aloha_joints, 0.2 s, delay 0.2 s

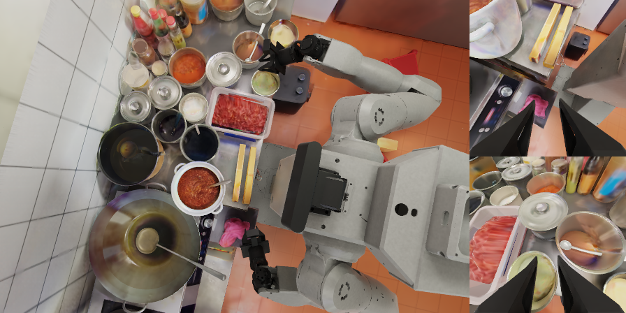R joints 55 -23 -47 141 -41 -51 22, 287 -432 383, 73 17 -66, 14 -99 -10, 33. L joints -54 12 22 -152 -25 26 81, 176 199 329, 27 -58 -77, -91 -42 0, 40. Camera 280 15 1422, 2 -7 -100, -97 -23 -1
[-0.937, 0.217, 0.393, -2.645, -0.444, 0.451, 1.418, 0.45, 0.960, -0.409, -0.828, 2.457, -0.716, -0.883, 0.381, 0.37]

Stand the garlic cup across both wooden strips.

[-0.933, 0.196, 0.393, -2.650, -0.460, 0.436, 1.434, 0.46, 0.976, -0.399, -0.863, 2.427, -0.689, -0.884, 0.475, 0.38]
